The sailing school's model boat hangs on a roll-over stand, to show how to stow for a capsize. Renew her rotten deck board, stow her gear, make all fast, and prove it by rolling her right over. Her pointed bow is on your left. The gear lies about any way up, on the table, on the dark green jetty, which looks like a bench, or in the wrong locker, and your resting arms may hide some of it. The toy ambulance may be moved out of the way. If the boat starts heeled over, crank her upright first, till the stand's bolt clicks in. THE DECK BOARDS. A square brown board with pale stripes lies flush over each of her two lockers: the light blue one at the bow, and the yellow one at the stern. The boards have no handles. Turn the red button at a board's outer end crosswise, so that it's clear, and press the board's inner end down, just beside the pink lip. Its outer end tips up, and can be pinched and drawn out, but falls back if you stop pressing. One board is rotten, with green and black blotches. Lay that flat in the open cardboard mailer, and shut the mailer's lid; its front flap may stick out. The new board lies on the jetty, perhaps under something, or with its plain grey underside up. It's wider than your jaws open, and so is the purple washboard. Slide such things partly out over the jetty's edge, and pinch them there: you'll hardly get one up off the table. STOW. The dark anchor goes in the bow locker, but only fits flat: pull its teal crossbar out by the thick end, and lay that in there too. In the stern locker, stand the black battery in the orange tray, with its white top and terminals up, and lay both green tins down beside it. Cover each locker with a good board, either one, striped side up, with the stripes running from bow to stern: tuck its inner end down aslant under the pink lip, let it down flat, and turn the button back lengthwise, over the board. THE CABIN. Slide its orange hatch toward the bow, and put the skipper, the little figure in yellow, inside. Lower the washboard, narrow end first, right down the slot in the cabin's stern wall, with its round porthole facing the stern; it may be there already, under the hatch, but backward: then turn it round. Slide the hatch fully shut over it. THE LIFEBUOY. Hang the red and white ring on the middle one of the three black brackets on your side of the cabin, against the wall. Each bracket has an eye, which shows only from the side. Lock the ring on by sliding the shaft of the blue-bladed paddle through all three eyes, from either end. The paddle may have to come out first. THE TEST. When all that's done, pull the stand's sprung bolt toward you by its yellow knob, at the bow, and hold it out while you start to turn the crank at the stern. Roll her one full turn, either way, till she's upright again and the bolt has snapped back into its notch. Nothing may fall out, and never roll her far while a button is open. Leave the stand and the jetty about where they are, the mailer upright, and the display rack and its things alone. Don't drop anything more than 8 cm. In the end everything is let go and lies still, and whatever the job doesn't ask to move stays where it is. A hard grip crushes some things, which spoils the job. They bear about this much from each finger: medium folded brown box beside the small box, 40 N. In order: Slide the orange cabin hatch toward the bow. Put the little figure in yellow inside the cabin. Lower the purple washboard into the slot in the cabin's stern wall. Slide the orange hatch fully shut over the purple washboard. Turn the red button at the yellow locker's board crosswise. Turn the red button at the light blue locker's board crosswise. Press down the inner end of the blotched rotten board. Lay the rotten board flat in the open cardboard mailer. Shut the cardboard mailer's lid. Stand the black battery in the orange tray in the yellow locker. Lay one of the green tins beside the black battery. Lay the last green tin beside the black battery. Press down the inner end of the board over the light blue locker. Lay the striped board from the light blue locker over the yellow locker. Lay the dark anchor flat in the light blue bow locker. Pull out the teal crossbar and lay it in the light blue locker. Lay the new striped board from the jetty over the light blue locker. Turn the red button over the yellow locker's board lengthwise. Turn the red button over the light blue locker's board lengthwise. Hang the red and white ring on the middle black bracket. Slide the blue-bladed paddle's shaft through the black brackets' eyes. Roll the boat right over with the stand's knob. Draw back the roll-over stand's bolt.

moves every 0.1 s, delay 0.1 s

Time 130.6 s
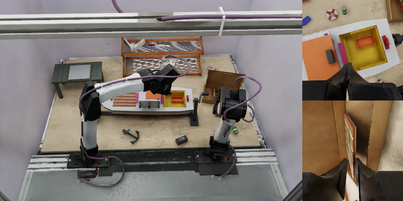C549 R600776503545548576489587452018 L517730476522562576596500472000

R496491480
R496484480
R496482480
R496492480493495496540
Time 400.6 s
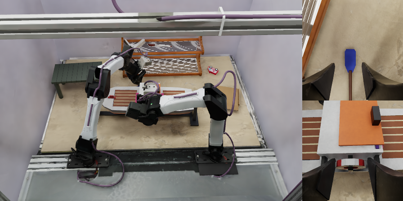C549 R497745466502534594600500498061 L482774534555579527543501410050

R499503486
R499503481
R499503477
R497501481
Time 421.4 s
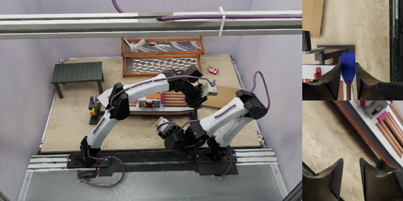C549 R516755437449529581562446558032 L558743461566574508498513401025

R498502496506497495500
R499504495506496494500
R499506495507495493500
R500505495506496494500
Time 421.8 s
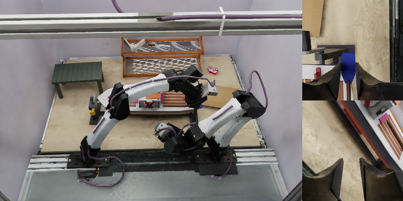C549 R516756436448528581556439557032 L558743461566574508498513401025

R499502497504497497500
R499499498
R499498500
R499497500
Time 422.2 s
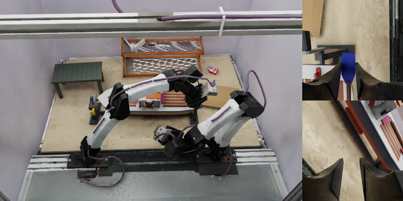C549 R516758435447527580551435556032 L558743461566574508498513401025

R499497500
R499497500
R499498500
hold
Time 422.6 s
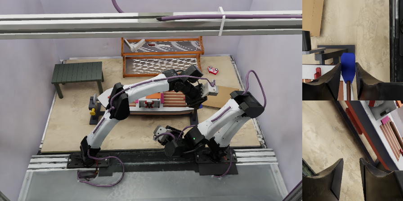C549 R516758435447527580551435556032 L558743461566574508498513401025

hold
hold
hold
hold
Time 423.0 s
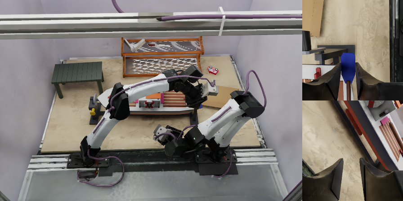C549 R516757435447526580552435556032 L558743461566574508498513401025

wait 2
L497501499
L494501498
L492501498
L492493498
L494481499502501494490
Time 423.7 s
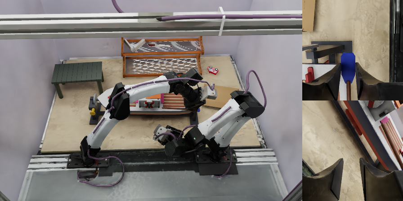C549 R516757435447526580552435556032 L555750460562578506497510401025

L495473499503502492490
L498470500504502492490
L501472502504501492490
L503475503504501493490
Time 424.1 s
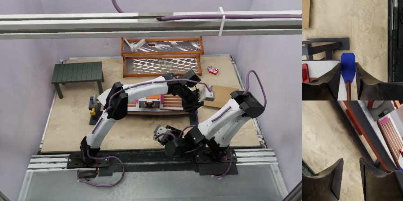C549 R516757435447526580552435556032 L553750458562578505496510401025

L502478503503501494490
L501478503503501494490
L501478502503501494490
L501479502503501494490
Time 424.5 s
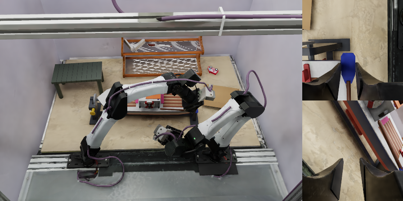C549 R516757435447526580552435556032 L553749459563578506496510401025

L501483502503501495490
L501491501502500497490
hold
L500508500
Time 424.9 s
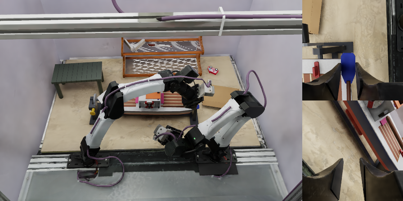C549 R516757435447526580552435556032 L554742459568573508496514401025

L499509500
L500507500
L500506500
L501505500
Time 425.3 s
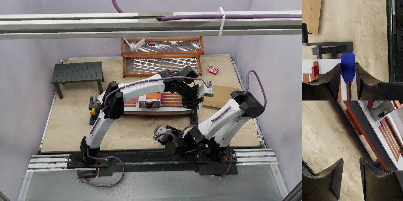C549 R516757435447526580552435556032 L554743459567573508496514401025

L500505500
L501505500
L500505501
L500505501
L500505501
L500505501
L500504501
L500504501
L500504500
L500504500
L500504500
L500503500
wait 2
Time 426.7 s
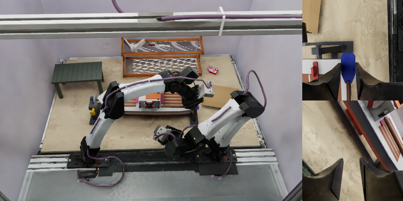C549 R516757435447526580552435556032 L554744459567574508497513401025

hold
L500501500
L500502500
L500503500
L500503499501500500490
L498501500
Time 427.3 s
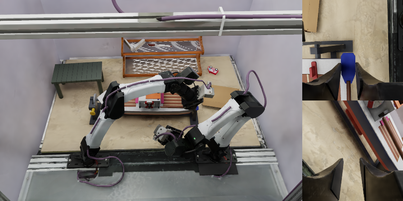C549 R516757435447526580552435556032 L553745459566575507496513401025

L495498500
L494494501
L493488501502501497490
L493481501503501495490
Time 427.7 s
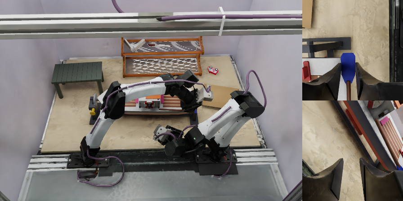C549 R516757435447526580552435556032 L552751459563577507496512401025

L493476502503501494490
L491474502503501494490
L489474502503501495490
L489474502503501495490
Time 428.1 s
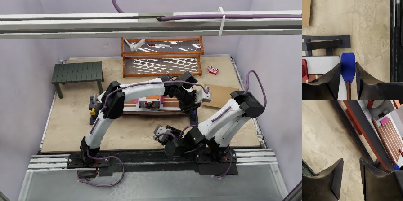C549 R516757435447526580552435556032 L550752459563577507496512401025

L489474501503501495490
L489474501502501495490
L489474500502501495490
L489474500502501495490
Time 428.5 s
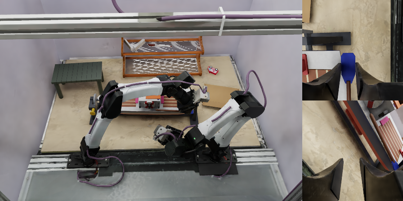C549 R516757435447526580552435556032 L548752459563578507497512401025

L488474499503501495490
L490474499503502494490
L490474499503502494490
L490474501502502494490
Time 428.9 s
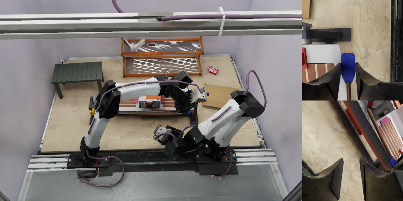C549 R516757435447526580552435556032 L545752459562578508497512401025

L491473501502502494490
L490473500502502494490
L490474498502502494490
L491474497502503494490
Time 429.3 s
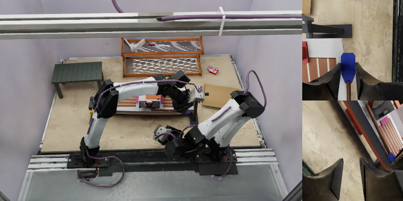C549 R516757435447526580552435556032 L542752460562578508498512401025

L492473497502503494490
L492474498502503493490
L492474498502502493490
L491474498502502493490
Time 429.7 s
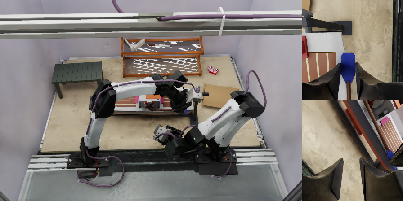C549 R516757435447526580552435556032 L539752460562578508498512401025

L491473498502502494490
L492474498502503494490
L492475498502503494490
L491476497502503494490
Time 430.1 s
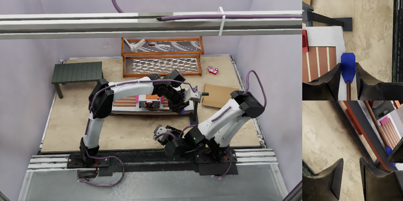C549 R516757435447526580552435556032 L537751460562578509498512401025

L491476497502503494490
L492475497502503493490
L492474498502503493490
L493475498502503493490
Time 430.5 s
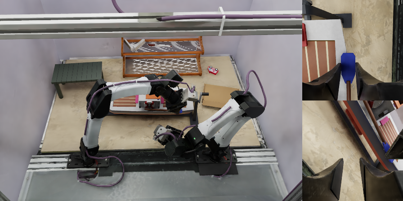C549 R516757435447526580552435556032 L534751460562578508498512401025

L492475498502503493490
L492476497502503494490
L492477497502503494490
L493476497502503494490
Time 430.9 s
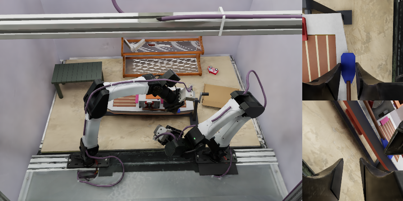C549 R516757435447526580552435556032 L531751460562578508498512401025

L491477497502503494490
L492477497502503494490
L491477497502503494490
L492477497502503494490
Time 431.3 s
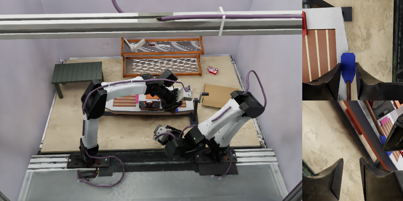C549 R516757435447526580552435556032 L529751460562578508498513401025

L492478497502503494490
L492478497502503494490
L492479497502503494490
L493479497502503494490
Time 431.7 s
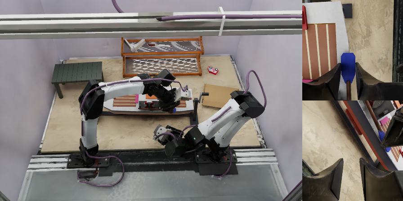C549 R516757435447526580552435556032 L526750460562578509498513401025

L492479497502503494490
L492479497502503494490
L493479497502503494490
L495479497502503494490
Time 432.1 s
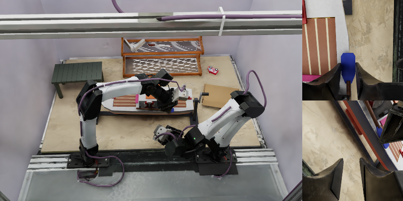C549 R516757435447526580552435556032 L523750460562578509498513401025

L498479497502503494490
L500480496501503494490
L500480497501502494490
L500480497501502494490
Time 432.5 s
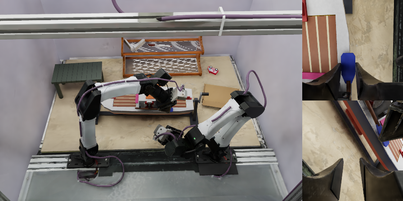C549 R516757435447526580552435556032 L523750460562578509498513401025

L500480497501502494490
L500482497502502495490
L501486497501502496490
L501491499
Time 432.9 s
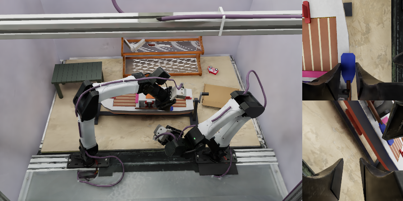C549 R516757435447526580552435556032 L522747460565576508497513401025

L501495499
L501496499
L501496499
L501496499
L501496500
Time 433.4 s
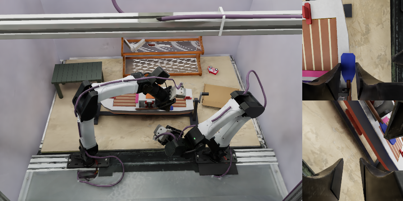C549 R516757435447526580552435556032 L522746460566575508496513401025

L501497500
L501497500
L501497500
L505498500
L509499500
L516498500
L523498502
L533497502
